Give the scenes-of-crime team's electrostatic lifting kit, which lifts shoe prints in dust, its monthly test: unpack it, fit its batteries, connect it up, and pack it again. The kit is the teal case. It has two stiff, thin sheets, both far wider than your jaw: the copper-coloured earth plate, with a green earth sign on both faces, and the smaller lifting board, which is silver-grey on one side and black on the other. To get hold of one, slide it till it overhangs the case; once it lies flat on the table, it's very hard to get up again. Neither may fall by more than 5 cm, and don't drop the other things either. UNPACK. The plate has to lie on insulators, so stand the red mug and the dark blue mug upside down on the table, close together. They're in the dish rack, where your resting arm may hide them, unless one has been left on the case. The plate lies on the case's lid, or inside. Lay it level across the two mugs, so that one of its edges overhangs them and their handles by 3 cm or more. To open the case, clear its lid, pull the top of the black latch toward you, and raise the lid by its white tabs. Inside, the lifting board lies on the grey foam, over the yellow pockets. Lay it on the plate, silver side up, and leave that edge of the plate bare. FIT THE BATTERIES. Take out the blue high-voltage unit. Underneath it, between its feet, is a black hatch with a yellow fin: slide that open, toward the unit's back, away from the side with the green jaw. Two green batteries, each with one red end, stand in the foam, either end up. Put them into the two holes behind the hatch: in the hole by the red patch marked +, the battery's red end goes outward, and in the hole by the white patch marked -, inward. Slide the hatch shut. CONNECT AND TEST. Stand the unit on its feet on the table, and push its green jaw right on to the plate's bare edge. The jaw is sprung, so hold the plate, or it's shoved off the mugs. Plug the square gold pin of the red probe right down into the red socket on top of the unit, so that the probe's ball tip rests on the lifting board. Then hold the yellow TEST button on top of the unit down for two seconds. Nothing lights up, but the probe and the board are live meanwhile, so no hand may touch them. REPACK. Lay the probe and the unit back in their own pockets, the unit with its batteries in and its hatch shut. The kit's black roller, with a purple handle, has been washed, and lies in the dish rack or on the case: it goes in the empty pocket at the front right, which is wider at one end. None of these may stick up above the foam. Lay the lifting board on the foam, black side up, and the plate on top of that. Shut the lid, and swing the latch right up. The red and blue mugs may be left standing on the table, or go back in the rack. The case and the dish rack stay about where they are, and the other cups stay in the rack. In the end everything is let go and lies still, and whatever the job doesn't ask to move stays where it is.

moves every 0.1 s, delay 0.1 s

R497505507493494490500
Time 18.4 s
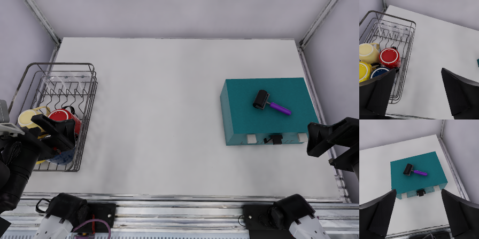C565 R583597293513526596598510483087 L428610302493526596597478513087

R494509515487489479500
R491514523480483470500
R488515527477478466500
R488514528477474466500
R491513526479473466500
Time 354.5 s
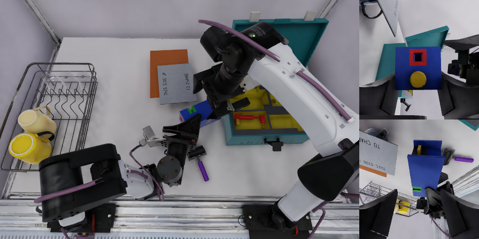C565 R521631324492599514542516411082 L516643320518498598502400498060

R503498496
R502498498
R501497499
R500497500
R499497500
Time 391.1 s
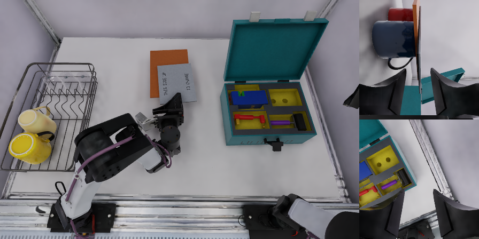C565 R621619318527576559590500457055 L501658348488502599500400502045

hold
hold
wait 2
L500499500500499499460
L499499500500499499460
L499499500500499499469
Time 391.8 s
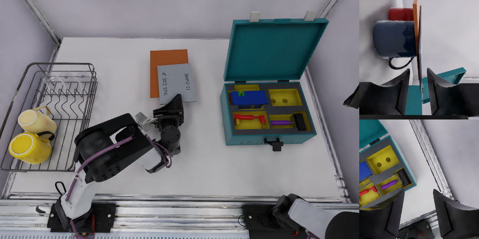C565 R621619318527576559590500457055 L501658348489502599500400502018

L498502500
L498503499
L498503499
L498503499
L499503499
L499503499
L499503499
L499503499
L499503499
L499502499
L499502499
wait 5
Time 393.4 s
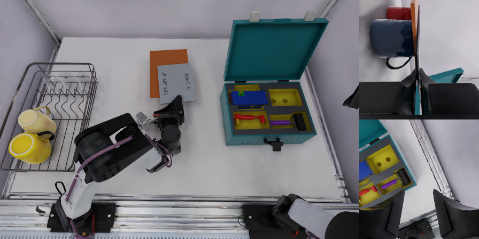C565 R621619317527577558590501457055 L501658349489502599499400502004

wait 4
L499487500502500498497
L499474500504500495497
L500461500506500492497
L501450502509500489497
L506447495509505498497
L511448488508511508497
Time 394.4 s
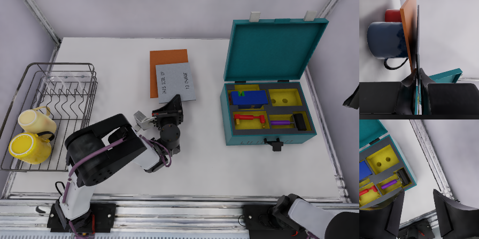C565 R621619317527576558590501457055 L500654348488503599500400503004

L516450480508517519497
L521451475509522526497
L525452472511526531497
L527454469513528535497
L528454467518529538497
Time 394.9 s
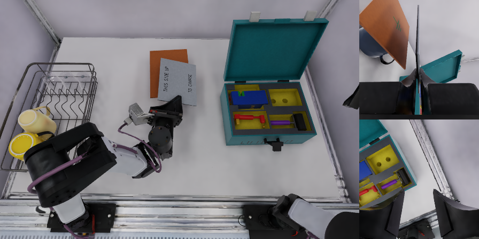C565 R621619317527576558590501457055 L501643340504500600531405499004

L529455466521529539497
L529457466526530541497
L529457466529530543497
L530458469534530543497
L531458472537529543497
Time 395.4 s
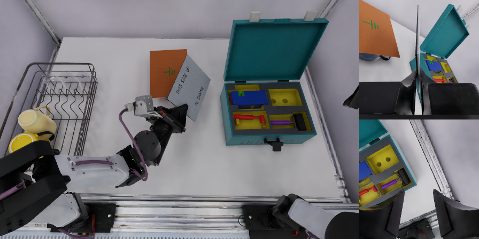C565 R621619317527576558590501457055 L507635328537496593571436469004

L533462477541529543497
L536464482544529542497
L541461489547529540497
L545456495550529536497
L549455503552529533497
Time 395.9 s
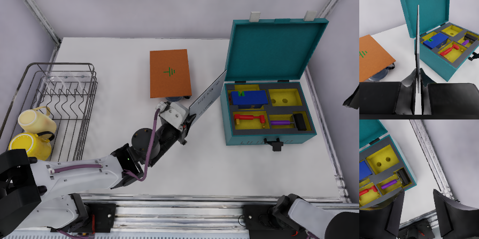C565 R621619317527576558590501457055 L516634321568500573573502432004

L552463508552529531497
L554473514552529529497
L555476518552529527497
L556475519552530522497
L558473520552530517497
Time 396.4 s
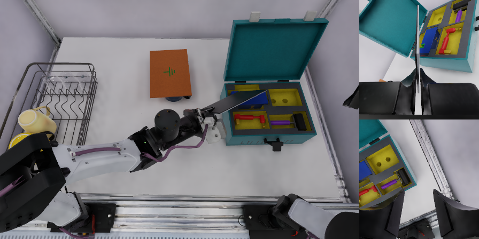C565 R621619317527576558590501457055 L532635325588509547531563429004

L557473520551530512497
L556475520549530508497
L552475518547530504497
L549474517546529501497
L545473515543527498497
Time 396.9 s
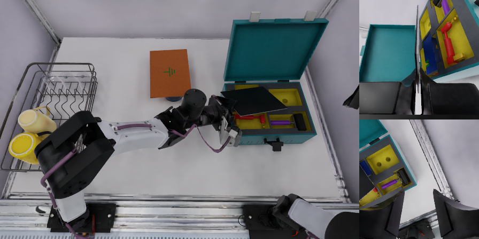C565 R621619317527576558590501457055 L551640333596518522491592462004

L542473512541526495497
L529470507531520493497
L518468503522515491497
L509475500514510491497
L508482502510508491497
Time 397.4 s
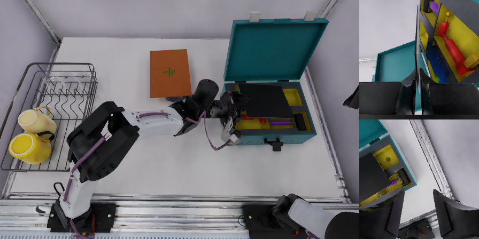C565 R621619317527576558590501457055 L561644335598521506479598493004

L508492504507506492497
L507501504504505494497
L507493505505505492497
L506487504504504492497
L506487504504504492497
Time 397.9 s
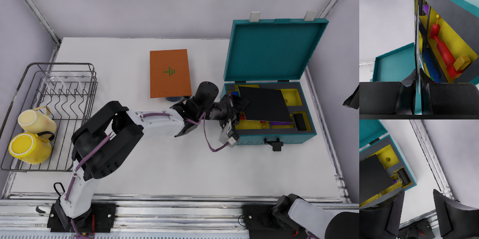C565 R621619317527576558590501457055 L562648335597522504478597495004

L506486504504504493497
L506487504504504493497
L506486504504504493497
L505486504504504493497
L504486502503503494497
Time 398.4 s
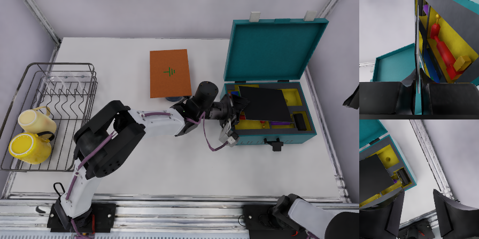C565 R621619317527576558590501457055 L562648336598521503479598496004

L503485501503502495497
L503484500503501495497
L502484501503500496497
L502486502503500496497
L501488502502500497497
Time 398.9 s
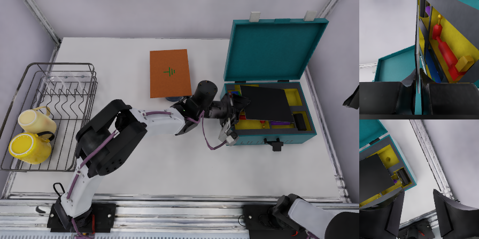C565 R621619317527576558590501457055 L563647336598518500482598498004

L501492501
L500496501
L499498501
hold
hold
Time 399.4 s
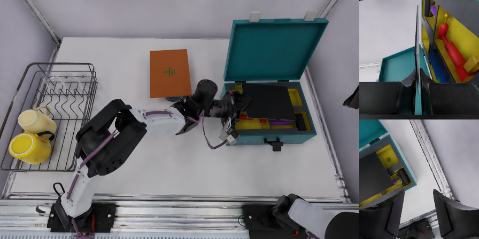C565 R621619317527576558590501457055 L563645336599516500484599499004

L501502499
L502505498499499501497
L502508498
L503511497498499502497
L503513498498498503497
L503516499498498503497
L504517499498498503497
L503517498498498503497
L503514498499498503497
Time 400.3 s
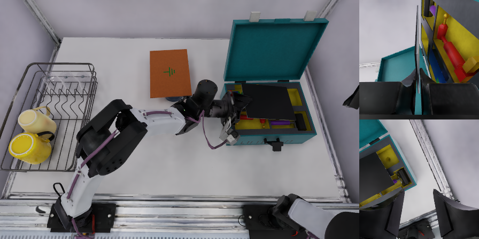C565 R621619317527576558590501457055 L563646336599516500484599498004

L503511498
L503510498
L503510498
L502510498
L501508499
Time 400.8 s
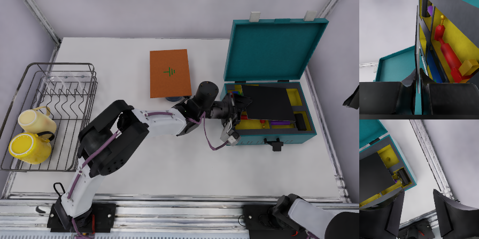C565 R621619317527576558590501457055 L564647336599517501483599497004

L500506501
L499503501
L499502501
hold
hold
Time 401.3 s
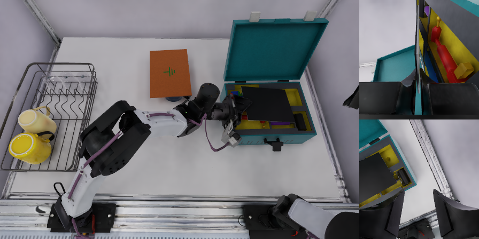C565 R621619317527576558590501457055 L564649336598518502482598497004

hold
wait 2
L500500500500501502514
L500499500499501504507
L499500500499501510511
L499500499499501515500
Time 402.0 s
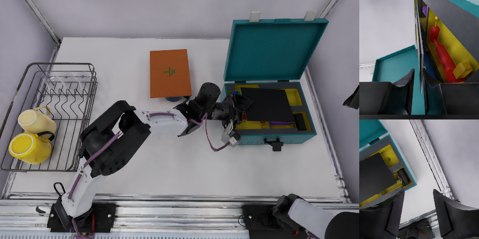C565 R621619317527576558590501457055 L565650336598521502480598497013

L498501499499500517507
L497500498500500517500
L495500496500500517500
L494499494500500516500
L488495494500500511500
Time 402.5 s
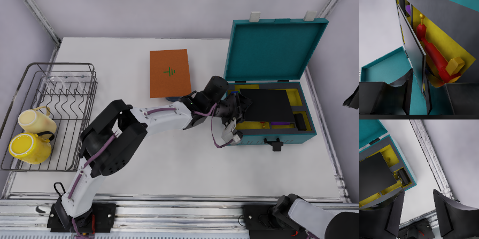C565 R621619317527576558590501457055 L565654337592539501461592496019

L482493494500500507500
L477492494500500504500
L475491495
L478490495
L477486497
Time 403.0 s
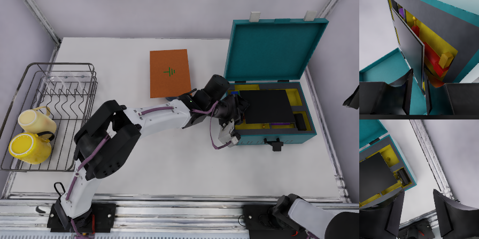C565 R621619317527576558590501457055 L561654335589546500454589497019

L477481497
L481481496
L487482496
L491487495
L493493493
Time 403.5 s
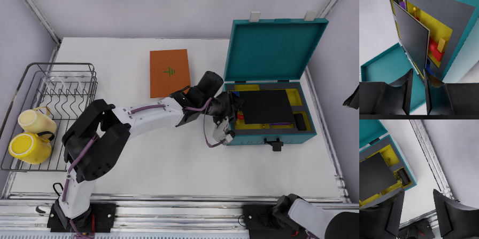C565 R621619317527576558590501457055 L556651336589546502454589497019

L493494493
L493494493
L494493494
L497492497
L499494498
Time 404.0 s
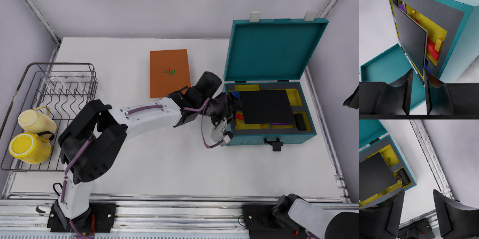C565 R621619317527576558590501457055 L555650335588547501453588497019

hold
L500503499
L500503500
L500503500
L500502500
L500502500
L500502500
L500502500
L500502500
hold
L496492501
L492482501
L489467517508489497500
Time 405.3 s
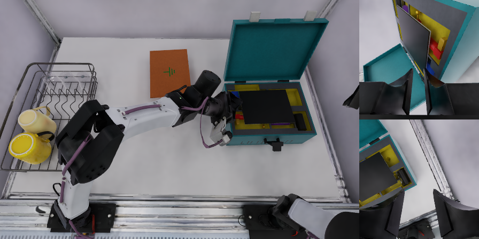C565 R621619317527576558590501457055 L554649334589547500453588496019

L488450534516479493500
L484440550524465487500
L481436562528454483500
L469437561527446477500
L460434554526443472500
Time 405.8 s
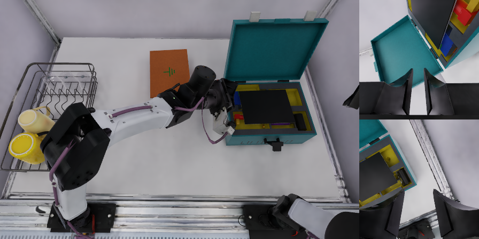C565 R621619317527576558590501457055 L548637346587538532460592501019

L446437538523441466525
L433438527520440461525
L418457510515440458518
L407475494511440456500
L407504479506446461500
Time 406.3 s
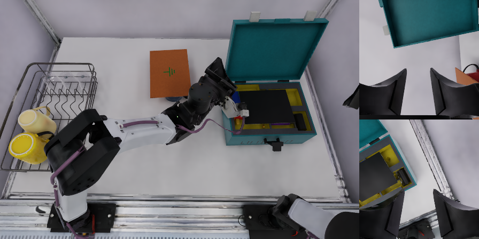C565 R621619317527576558590501457055 L531624356555503583486599506044

L412523470503452467500
L427537467500463476500
L441546469498471484500
L457550473496479491500
L469551476495484497500
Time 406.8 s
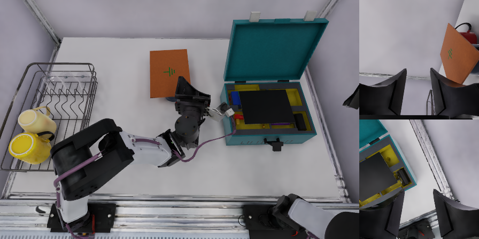C565 R621619317527576558590501457055 L505634347512493599506600506044

L479548480495489501500
L485546483495492503500
L490533488497494502500
L493520492499495499500
L495517500500495498500
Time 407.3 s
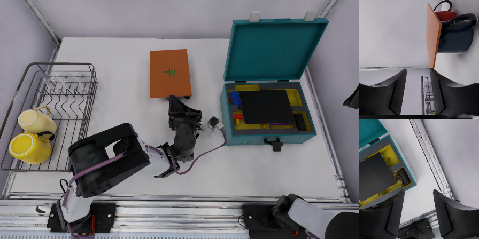C565 R621619317527576558590501457055 L499649341504500600500600500044

L495521507500494498500
L496529512499493500500
L497530516499492500500
L497519513500492498500
L496509508501494497500
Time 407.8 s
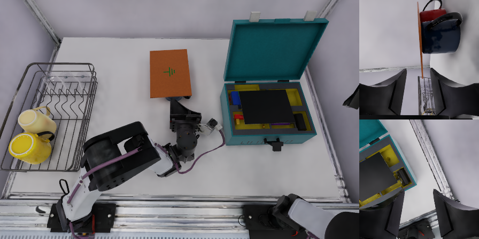C565 R621619317527576558590501457055 L499656343502502600496600498044

L497504502502495496500
L497503501501495497500
L497503513501496497500
L496504524501496497500
L496504532501496497500
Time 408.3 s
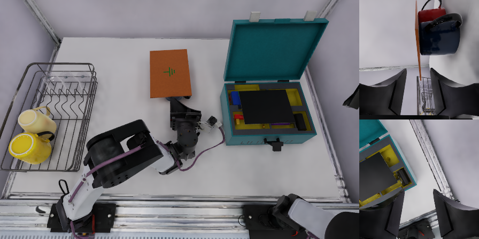C565 R621619317527576558590501457055 L499657345500502600497600498044

L495506533
L500508522
L504509511
L506509504
L506508502
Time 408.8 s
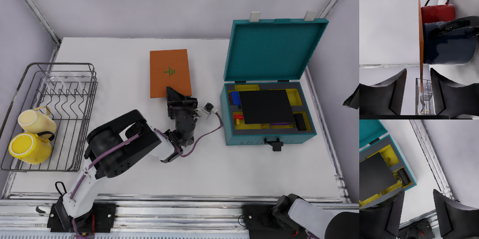C565 R621619317527576558590501457055 L495656355494500600500600500044

L506507502
L504506501
L502504501
hold
hold
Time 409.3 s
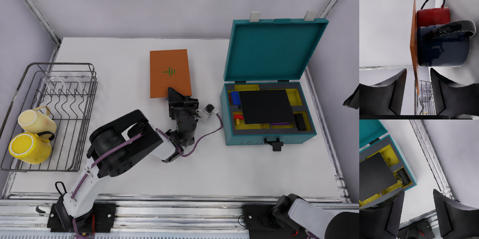C565 R621619317527576558590501457055 L497658355496501600499600499044

hold
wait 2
L500500499500500500460
L500499499500500500460
L500500500500500500470
L499503499
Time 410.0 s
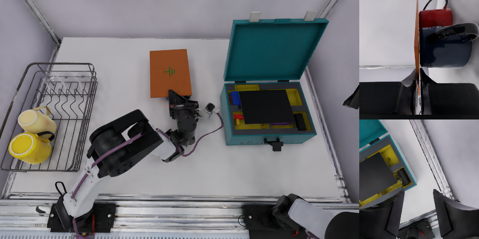C565 R621619317527576558590501457055 L497657356496500600501600500004

L499504499
L499503499
L499504499
L499504499
L499503499
L499503499
L499503499
L499503499
L499503499
L499503499
L499502499
L499502499
L499502499
L499502499
L499502499
L499502499
L499502500
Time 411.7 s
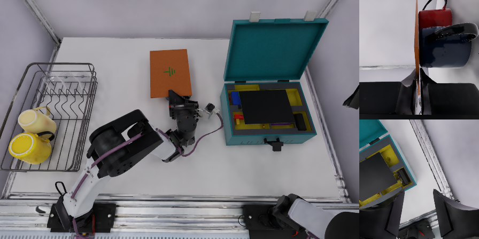C565 R621619317527576558590501457055 L497658356496501600501600499004

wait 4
L499487500502499498497
L499473500504499495497
L499460500506499492497
L500448501508500489497
L501437489508509490497
L502427476508518491497
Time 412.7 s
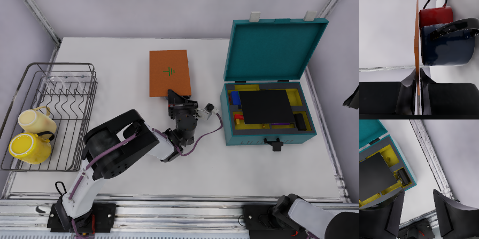C565 R621619317527576558590501457055 L496656355497503600497600497004

L505416461509528491497
L514408454511535488497
L523408449513542486497
L527413445514545487497
L534420444515547488497
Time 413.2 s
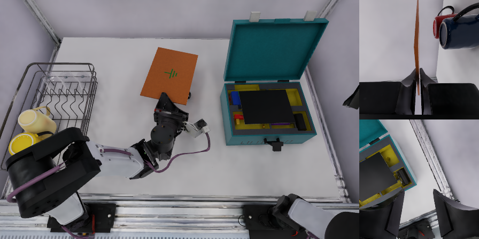C565 R621619317527576558590501457055 L493638338529505595495600496004

L540424443515549488497
L550433447514549490497
L554440450514549492497
L563453460512547495497
L568461467510545498497
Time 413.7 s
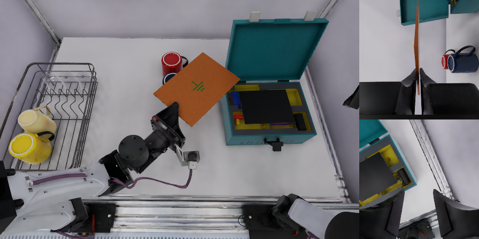C565 R621619317527576558590501457055 L506626320575502566497600500004

L574466483508542498497
L579466496507540496497
L580473511506537495497
L579479517505535494497
L576481523506532491497
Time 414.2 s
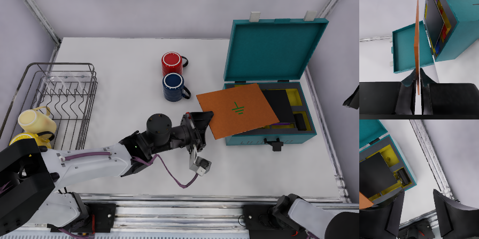C565 R621619317527576558590501457055 L532635318595517525484599494004

L573480527507529489497
L564474538511520486497
L557468549514512484497
L537462536514506484497
L521459521513504486497
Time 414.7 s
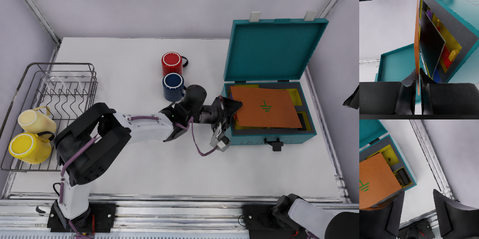C565 R621619317527576558590501457055 L556645332598518502482598493004

L509464506511503488497
L507473504509503490497
L507484504507503492497
L507493503506503493497
L507492503506503494497
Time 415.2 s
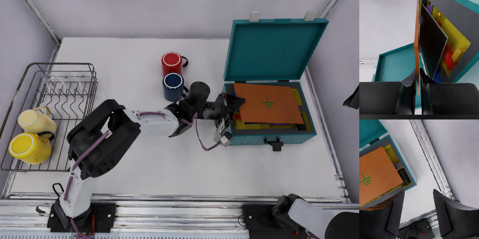C565 R621619317527576558590501457055 L558647335599516501484599495004

L506490503505502494497
L506488503504502495497
L505487502503502495497
L505487503503502495497
L505487502503502495497
L505487502503502495497
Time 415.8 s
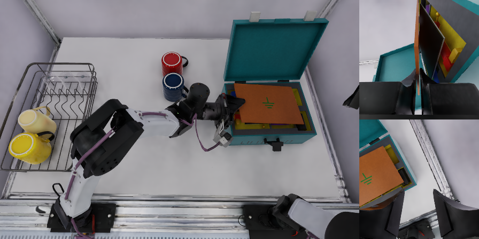C565 R621619317527576558590501457055 L558648335599515501485599497004

L505487502503502495497
L503486501503501496497
L502486501503501496497
L501486501503500497497
L501487501503500497497
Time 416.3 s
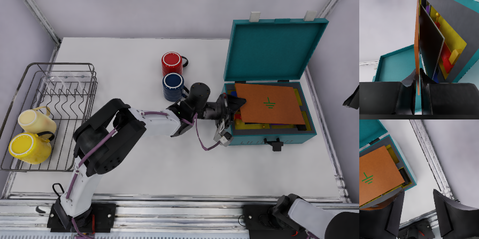C565 R621619317527576558590501457055 L559648335599514499486599497004

L501487501503500497497
L501487501503500497497
L501487502503500497497
L501487502503499497497
L501489502503499497497
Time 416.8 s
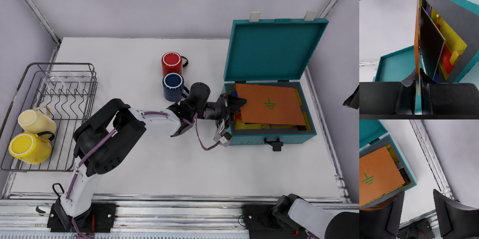C565 R621619317527576558590501457055 L559647335599514498486599497004

L500491502503499498497
L500493502
L500495501
L500496501
L499496501
L500496501
L500500501500499500497
L500503501
L501504500499499501497
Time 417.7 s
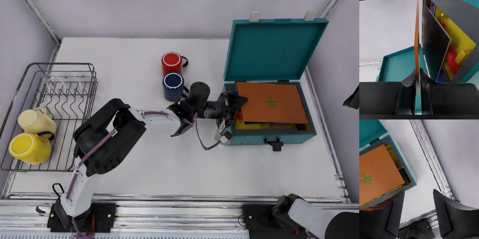C565 R621619317527576558590501457055 L560646335599512499488599498004

L501507500
L501511500498499503497
L501513501498499503497
L501513501498499503497
L500513501498499503497
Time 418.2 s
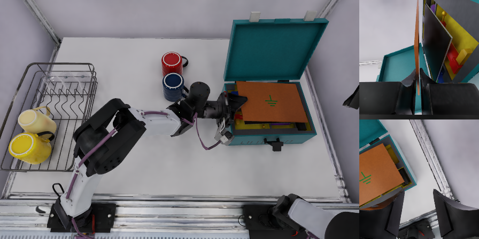C565 R621619317527576558590501457055 L560645336599512500488599499004

L500514500498499503497
L500514500498499503497
L500514500498499503497
L500514500498500503497
L500513499498500503497
